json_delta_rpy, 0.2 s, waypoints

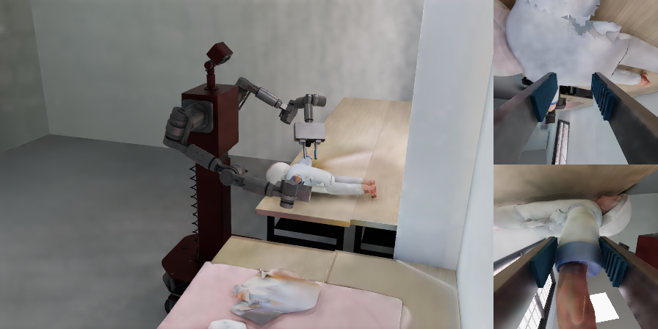R 438 -159 101, -11 99 -12, -99 -10 9, 46. L 446 75 148, 21 -60 -78, 92 38 -5, 42. Base. Camera 867 -2043 888, -31 89 -34, 94 33 0

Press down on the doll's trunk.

{"right": {"position": {"x": -1.1, "y": 1.7, "z": -1.3}, "rotation": {"roll": 0.0, "pitch": 0.3, "yaw": 0.2}, "grip": 0.07}, "left": {"position": {"x": 1.6, "y": -41.6, "z": -8.2}, "rotation": {"roll": 1.7, "pitch": -1.6, "yaw": -0.4}, "grip": 0.54}}
